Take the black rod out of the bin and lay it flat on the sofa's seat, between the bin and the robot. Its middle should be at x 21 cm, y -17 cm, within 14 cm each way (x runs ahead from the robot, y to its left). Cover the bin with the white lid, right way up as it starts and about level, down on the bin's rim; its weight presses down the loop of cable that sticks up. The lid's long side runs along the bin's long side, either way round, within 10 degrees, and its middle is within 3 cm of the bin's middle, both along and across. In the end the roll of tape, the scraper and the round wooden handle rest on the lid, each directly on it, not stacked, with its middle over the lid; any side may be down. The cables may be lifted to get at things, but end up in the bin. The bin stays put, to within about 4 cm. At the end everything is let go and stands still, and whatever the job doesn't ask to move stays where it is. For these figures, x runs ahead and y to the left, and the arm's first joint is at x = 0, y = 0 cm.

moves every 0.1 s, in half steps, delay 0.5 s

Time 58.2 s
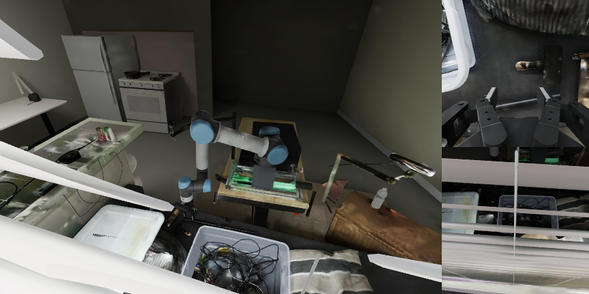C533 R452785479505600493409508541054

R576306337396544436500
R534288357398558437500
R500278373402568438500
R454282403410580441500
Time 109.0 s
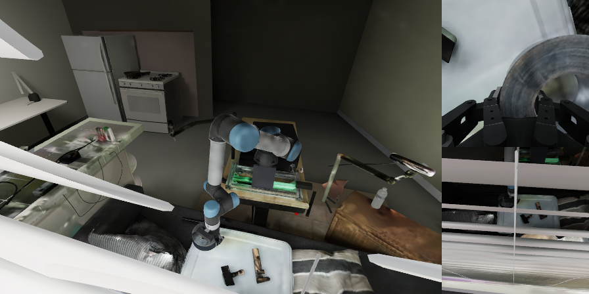C533 R495772426502600506418498557040

R508552496
R504534498
R503520499
R500512500
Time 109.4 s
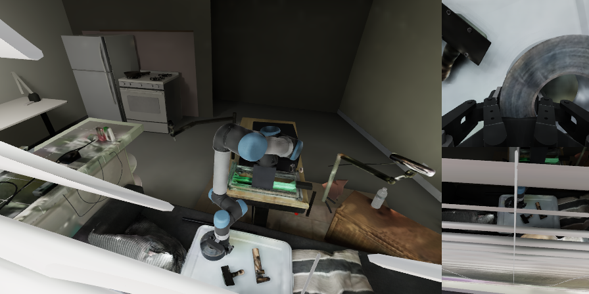C533 R505780418502600506416498554040

R500504500500500500528
R500498500500500500528
R500496500500500500528
R500494500500500500528
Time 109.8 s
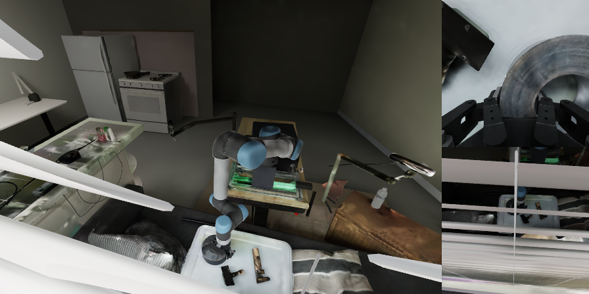C533 R507787417502600506416498554040

R500494500500500500522
R500494500500500500506
R500494500
R500494500
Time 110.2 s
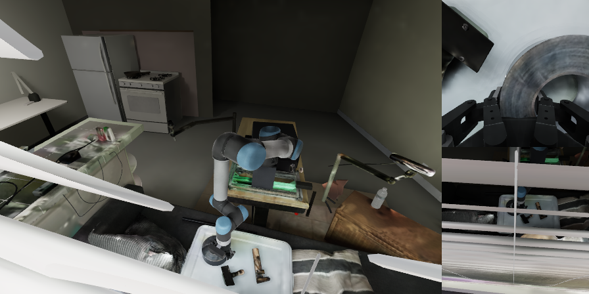C533 R507788417502600506416498554043

R500494500
R501496503
hold
hold
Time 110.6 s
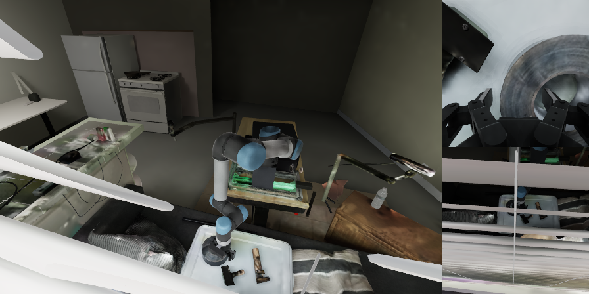C533 R507788417502600506416498554068

hold
hold
hold
hold
R498486499
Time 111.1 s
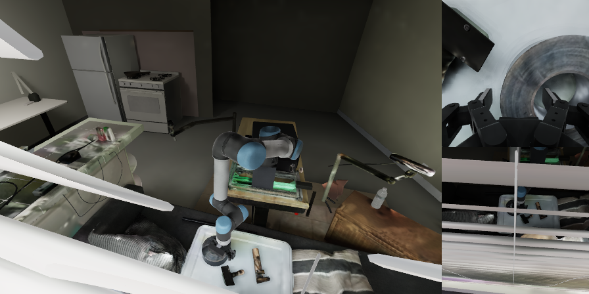C533 R507787417502600506416498554068

R499472497
R499434497
R498402499
R500362507
R503332517
R507318526
R508316532
R507346529
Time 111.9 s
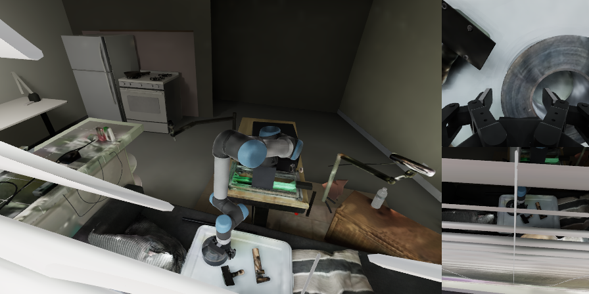C533 R507784417502600506416498554068

R507378526
R505420518
R502452511
R501474506
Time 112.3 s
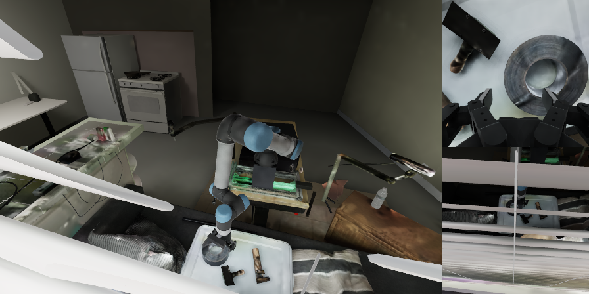C533 R507766419502600506416498554068

R499488504
R501494503
hold
hold
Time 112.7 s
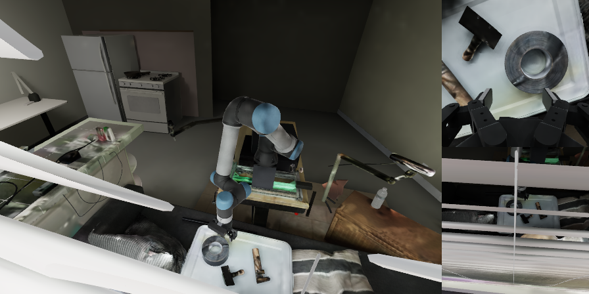C533 R508750422502600506416498554068

hold
hold
hold
hold
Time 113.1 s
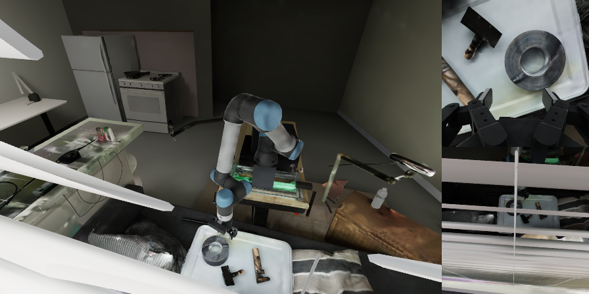C533 R508748422502600506416498554068

hold
hold
hold
hold
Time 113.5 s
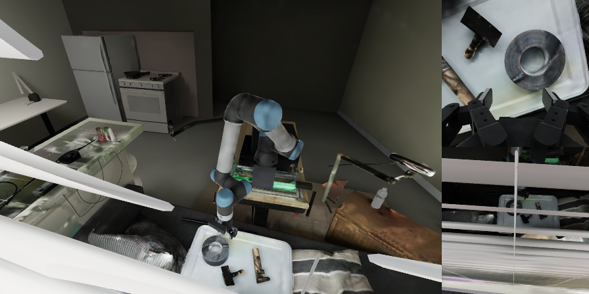C533 R508747422502600506416498554068

hold
hold
hold
hold
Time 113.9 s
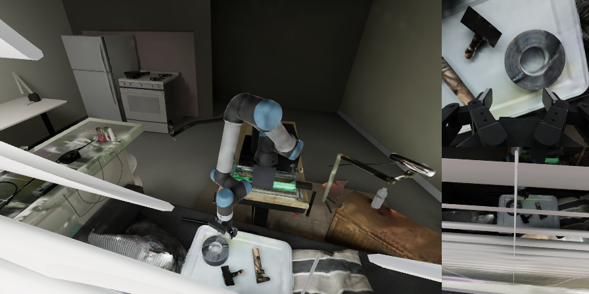C533 R508747422502600506416498554068

hold
hold
hold
hold
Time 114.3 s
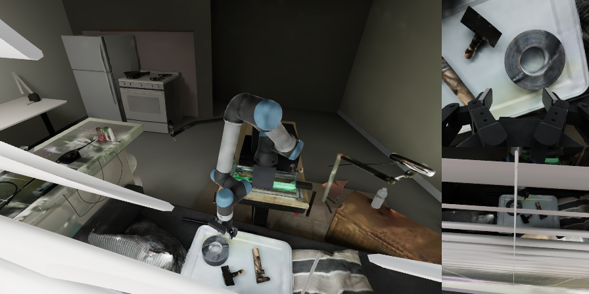C533 R508747422502600506416498554068

done
